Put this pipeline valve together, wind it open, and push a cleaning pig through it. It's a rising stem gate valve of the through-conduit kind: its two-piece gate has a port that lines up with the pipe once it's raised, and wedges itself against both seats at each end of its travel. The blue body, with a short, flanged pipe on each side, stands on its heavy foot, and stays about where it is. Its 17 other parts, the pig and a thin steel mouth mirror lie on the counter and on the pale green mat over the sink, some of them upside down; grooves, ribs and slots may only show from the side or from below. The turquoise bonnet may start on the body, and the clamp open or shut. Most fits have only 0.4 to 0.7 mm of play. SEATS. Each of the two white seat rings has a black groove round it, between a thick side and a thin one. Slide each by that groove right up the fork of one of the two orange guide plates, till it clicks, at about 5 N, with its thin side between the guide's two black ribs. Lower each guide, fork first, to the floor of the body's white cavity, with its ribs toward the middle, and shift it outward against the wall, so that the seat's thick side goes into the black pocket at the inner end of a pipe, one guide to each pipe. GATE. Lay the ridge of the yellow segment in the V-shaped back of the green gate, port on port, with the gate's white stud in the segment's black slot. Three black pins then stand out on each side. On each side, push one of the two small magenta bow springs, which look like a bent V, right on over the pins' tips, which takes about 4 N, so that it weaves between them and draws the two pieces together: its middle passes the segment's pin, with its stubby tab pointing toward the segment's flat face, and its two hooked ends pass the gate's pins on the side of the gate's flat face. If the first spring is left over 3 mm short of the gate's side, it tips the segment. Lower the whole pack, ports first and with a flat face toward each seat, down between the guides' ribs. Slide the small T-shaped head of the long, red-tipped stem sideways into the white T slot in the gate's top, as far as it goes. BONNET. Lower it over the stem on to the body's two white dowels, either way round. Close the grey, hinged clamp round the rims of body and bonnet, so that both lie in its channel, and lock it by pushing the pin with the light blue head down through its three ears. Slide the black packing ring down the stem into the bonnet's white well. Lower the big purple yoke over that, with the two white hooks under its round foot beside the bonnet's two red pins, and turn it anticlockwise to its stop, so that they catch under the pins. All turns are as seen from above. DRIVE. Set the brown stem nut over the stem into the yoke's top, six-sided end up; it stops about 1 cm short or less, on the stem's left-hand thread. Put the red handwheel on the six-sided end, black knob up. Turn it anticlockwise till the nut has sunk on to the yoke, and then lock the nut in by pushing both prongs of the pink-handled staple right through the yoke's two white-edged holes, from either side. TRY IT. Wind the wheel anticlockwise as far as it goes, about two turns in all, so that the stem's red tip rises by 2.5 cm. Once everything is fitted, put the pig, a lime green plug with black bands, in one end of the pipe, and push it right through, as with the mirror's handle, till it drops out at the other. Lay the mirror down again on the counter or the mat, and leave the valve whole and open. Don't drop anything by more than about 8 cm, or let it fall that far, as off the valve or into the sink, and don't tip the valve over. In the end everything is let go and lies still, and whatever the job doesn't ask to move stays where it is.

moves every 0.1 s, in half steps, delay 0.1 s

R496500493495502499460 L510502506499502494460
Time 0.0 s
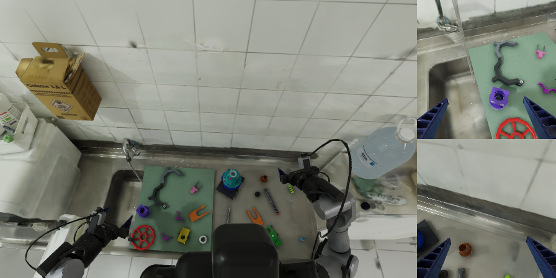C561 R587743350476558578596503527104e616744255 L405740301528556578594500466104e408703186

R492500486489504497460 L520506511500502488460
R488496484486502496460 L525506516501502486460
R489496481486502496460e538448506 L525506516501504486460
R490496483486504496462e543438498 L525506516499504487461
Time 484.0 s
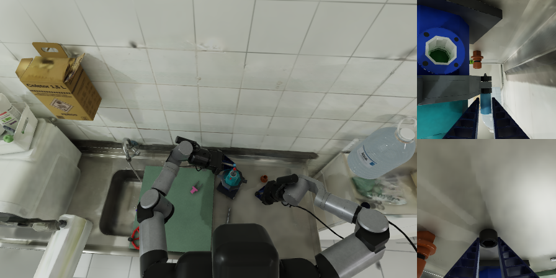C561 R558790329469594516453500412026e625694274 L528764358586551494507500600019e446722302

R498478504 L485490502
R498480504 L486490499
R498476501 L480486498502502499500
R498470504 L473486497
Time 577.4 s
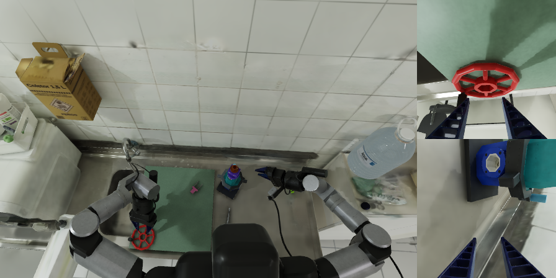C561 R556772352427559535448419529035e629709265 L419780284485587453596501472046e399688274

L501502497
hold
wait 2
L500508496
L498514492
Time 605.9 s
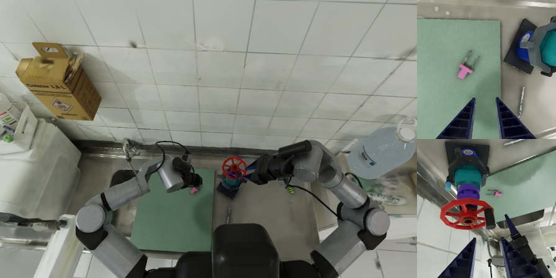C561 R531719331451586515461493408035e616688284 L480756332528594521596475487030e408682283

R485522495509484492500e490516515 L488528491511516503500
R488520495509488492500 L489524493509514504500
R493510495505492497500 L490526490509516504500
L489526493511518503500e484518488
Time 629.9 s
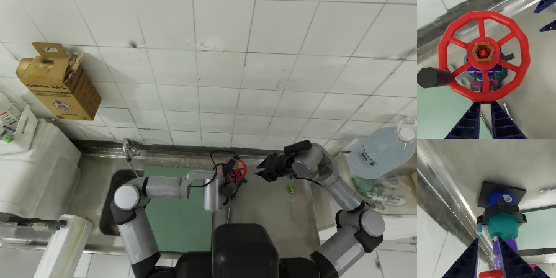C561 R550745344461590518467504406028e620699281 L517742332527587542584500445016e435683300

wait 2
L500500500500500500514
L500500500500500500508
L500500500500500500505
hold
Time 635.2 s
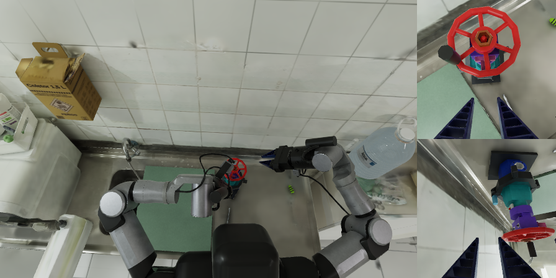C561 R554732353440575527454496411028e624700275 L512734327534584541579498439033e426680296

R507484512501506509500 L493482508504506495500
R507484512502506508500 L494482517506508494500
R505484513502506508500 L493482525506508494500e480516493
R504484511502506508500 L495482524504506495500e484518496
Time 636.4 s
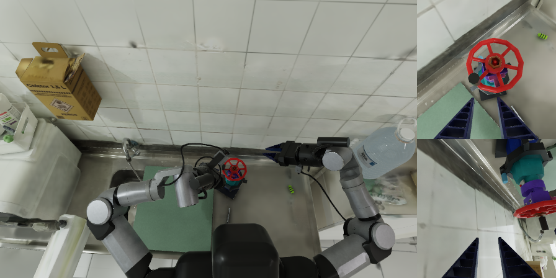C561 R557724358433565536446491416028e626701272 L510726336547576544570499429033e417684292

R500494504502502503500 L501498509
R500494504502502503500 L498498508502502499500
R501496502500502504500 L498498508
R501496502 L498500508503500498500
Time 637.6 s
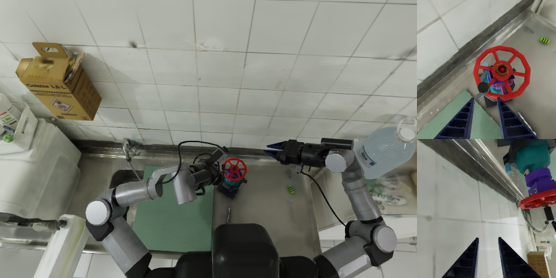C561 R558721360431561540443489418028e627701271 L510725340550573546567501426033e416685291

hold
hold
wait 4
L502504503
L505510504
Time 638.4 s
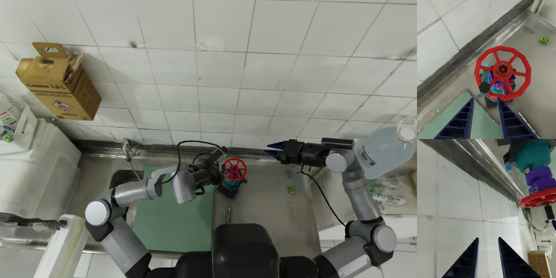C561 R558721361431560540443489419028e627701271 L510725341550573547568501426033e415686291

L506514503
L506514503
L506512503
L505512501
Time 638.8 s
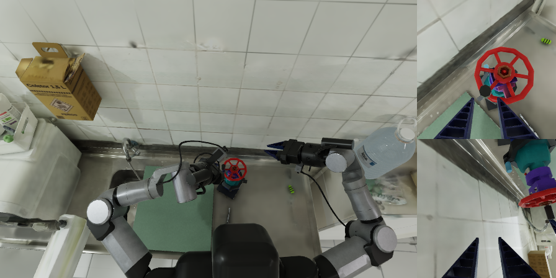C561 R558721361431560540443489419028e627701271 L511727342550573547567501426033e416687292

L504510500
L503508501
L505508501
L506508503
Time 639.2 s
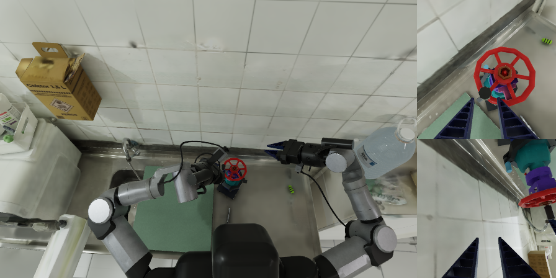C561 R558721361431560540443489419028e627701271 L511729343550573547567501426033e416687292

L505508501
L504508502
L504510502
L504508502
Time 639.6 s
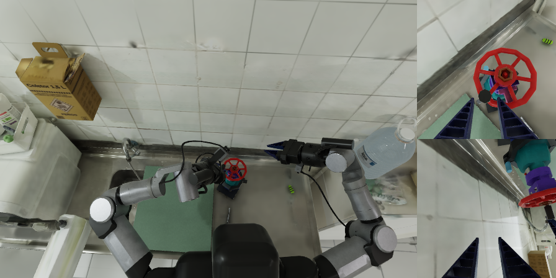C561 R558721361431560540443489419028e627701271 L512730343550573547567501426033e417688293

L505508501
L505508501
L505508501
L504508502
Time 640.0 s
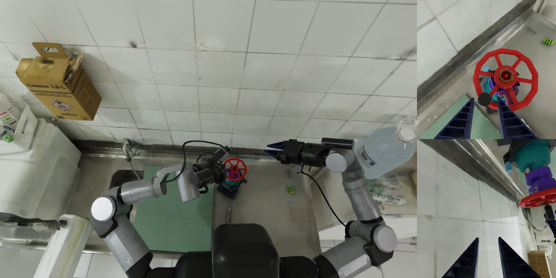C561 R558721361431560540443489419028e627701271 L513731344550573547567501426033e418688293

L503506501
L502504499
L502504499
L502504499498500501477
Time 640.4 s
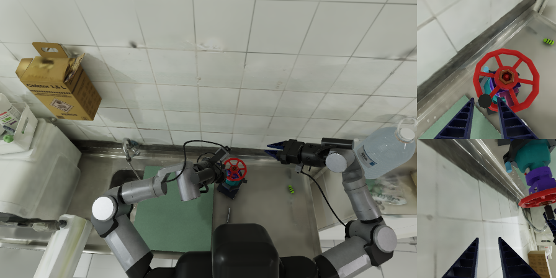C561 R558721361431560540443489419028e627701271 L513731344550573547567501426033e418689294

L502502499498500501477
L500500500498500501487
L500500500500500500494
L500500500500500500494
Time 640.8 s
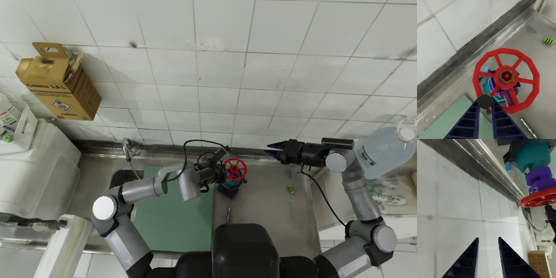C561 R558721361431560540443489419028e627701271 L513732344550573546568501426017e418689294

L502500499500500500494
L500500500500500500504
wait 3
L502500487
L502498476
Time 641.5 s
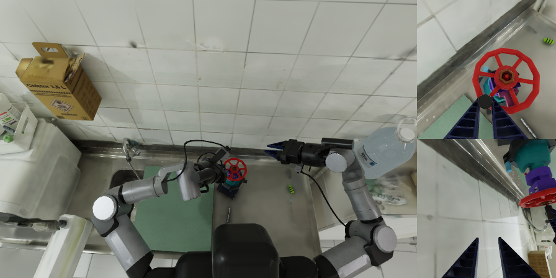C561 R558721361431560540443489419028e627701271 L513732343550573546568501426017e418689294

L501498478
L507500480
L510500478
L516500475
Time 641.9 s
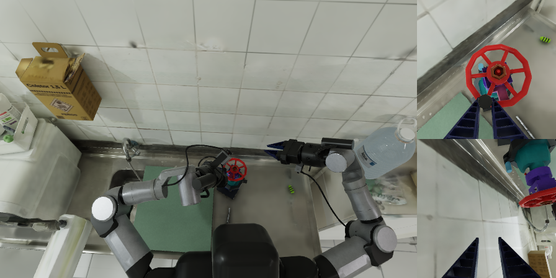C561 R558721361431560540443489419028e627701271 L514732339550573546568500427017e419688294

L516500475
L519500477
L524500482
L527500482
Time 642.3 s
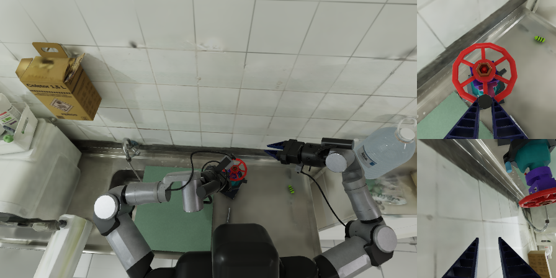C561 R558721361431560540443489419028e627701271 L518731335550573546568501426017e421687295

L525502483
L525502488
L528502493
L529500497e531512517
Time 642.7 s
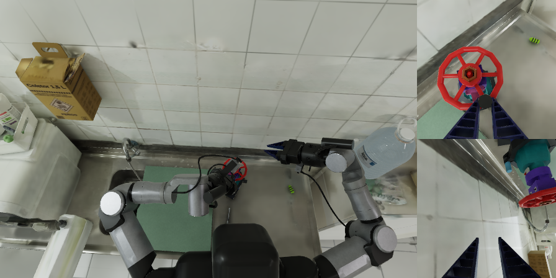C561 R558721361431560540443489419028e627701271 L524732332550573546567501426017e426687298

L527500498e531512517
L528500505
L527500510
L526500513
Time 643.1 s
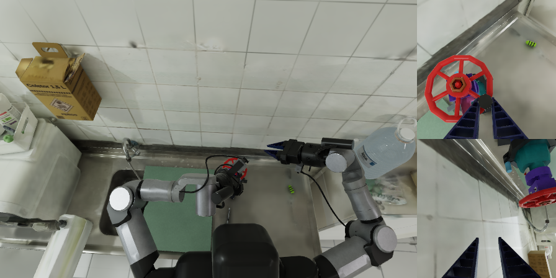C561 R558721361431560540443489419028e627701271 L530732333550573546567501426017e432688301

L526500513
L523500517
L519500521
L518500524
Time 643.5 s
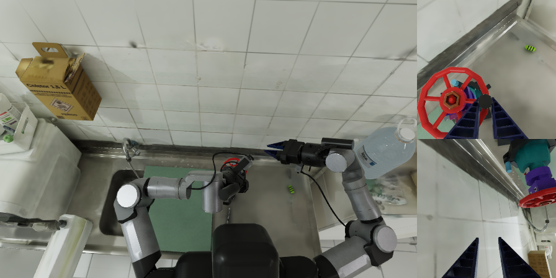C561 R558721361431560540443489419028e627701271 L535732336550573546567501426017e437689302

L518500524
L513500527
L507500528
L505500529
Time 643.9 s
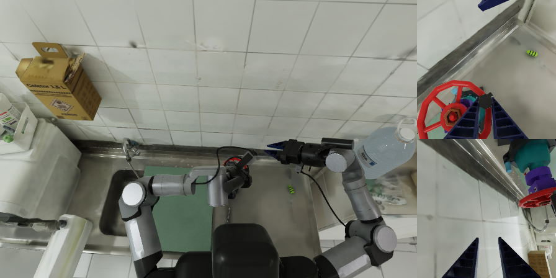C561 R558721361431560540443489419028e627701271 L537732341550573546567501426017e440689303

L504500530
L499500531e506516503
L495502531e502516503
L490502531
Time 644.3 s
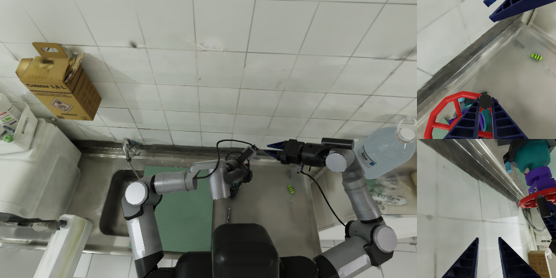C561 R558721361431560540443489419028e627701271 L538732346550573546567501426017e441691304

L487502530
L484502528
L478500526
L475500526
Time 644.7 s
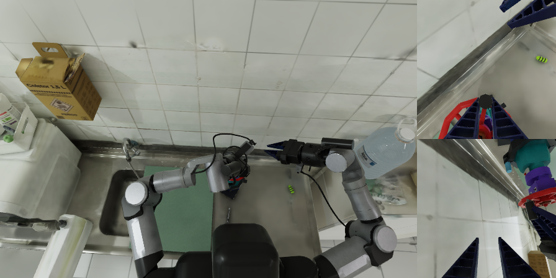C561 R558721361431560540443489419028e627701271 L536732351550573546567501426017e441692304

L475500526
L484500516
L481500511
L475500509
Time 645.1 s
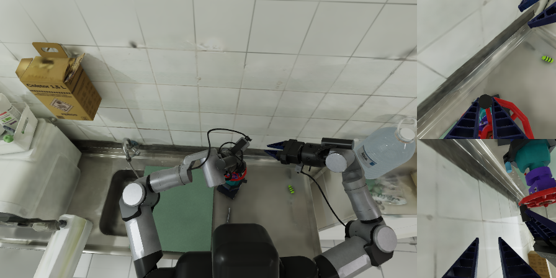C561 R558721361431560540443489419028e627701271 L532731355550573546567501426017e438692303

L469500511
L473500509
L471500503
L468500497
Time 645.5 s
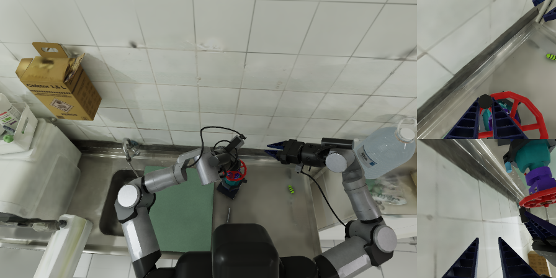C561 R558721361431560540443489419028e627701271 L526731357550573547567501426017e434693302

L469500495e473514493
L472502495e475514493
L473502490
L475500484
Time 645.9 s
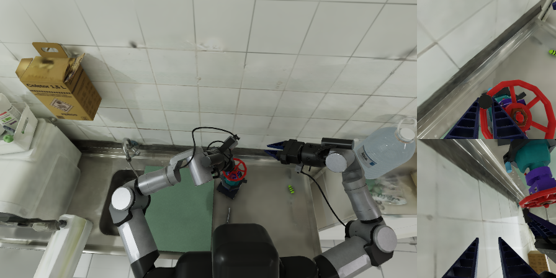C561 R558721361431560540443489419028e627701271 L520731355550573547567501426017e429694300

L476500482
L477500481
L483500478
L485502474
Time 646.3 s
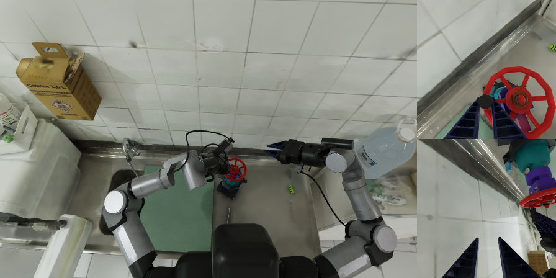C561 R558721361431560540443489419028e627701271 L516731352550573547568501426017e424694298

L486502471
L486502471
L492500470
L498500469
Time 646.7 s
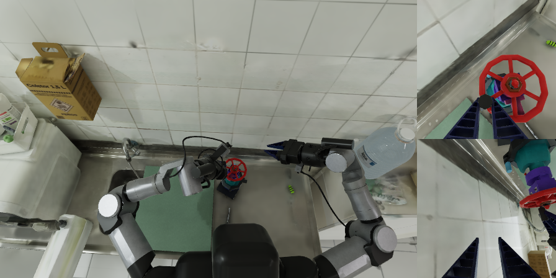C561 R558721361431560540443489419028e627701271 L513731346550573547568501426017e420694296

L501500469
L502500471e495508499
L506500471e501510502
L514500471
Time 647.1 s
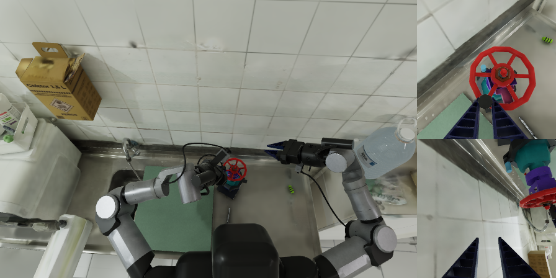C561 R558721361431560540443489419028e627701271 L514731341549573547568501427017e419694295

L516500472
L516500475
L512500481
L513500486
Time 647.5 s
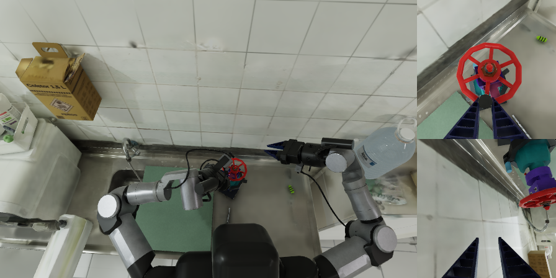C561 R558721361431560540443489419028e627701271 L516731336550573546568501426017e421694296

L515500487
L518502487
L516502488
L515502489
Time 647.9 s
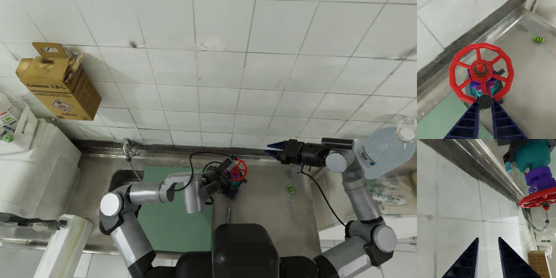C561 R558721361431560540443489419028e627701271 L519731334550573547568501426017e423693297

L513502490
L511502491
L508502493
L509500495
